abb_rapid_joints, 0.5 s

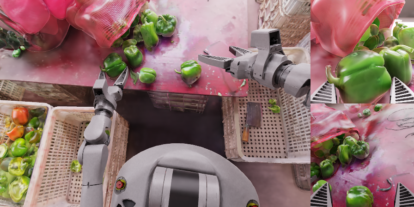R joints -21 -37 -16 -107 77 -68 -12, 640 -58 192, 57 58 -59, 51 -81 -30, 118. L joints 63 2 -12 -107 -4 24 -3, 623 360 36, 93 13 -34, 14 -99 0, 102. Camera 269 19 772, 28 17 -94, 15 -98 -13
T_ROB_R: MoveAbsJ [-21.0,-36.8,-15.7,-106.5,76.7,-68.4,-11.8], vmax, fine, tool0;
T_ROB_R: g_MoveTo 118.4;
T_ROB_L: MoveAbsJ [63.4,1.7,-11.5,-106.8,-3.6,23.9,-2.8], vmax, fine, tool0;
T_ROB_L: g_MoveTo 102.0;

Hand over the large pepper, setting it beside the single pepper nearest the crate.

T_ROB_R: g_MoveTo 120.0;
T_ROB_L: MoveAbsJ [63.4,1.8,-11.4,-106.8,-3.6,23.9,-2.7], vmax, fine, tool0;
T_ROB_L: g_MoveTo 84.9;
